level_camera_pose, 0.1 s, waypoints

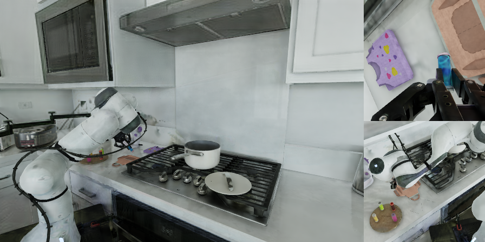R -376 397 1252, 54 81 20, -73 58 -36, 16. Camera 465, 0 17 99, 100 1 0
R406599563554581520427558464016

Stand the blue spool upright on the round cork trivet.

R386592558550578536417555497000
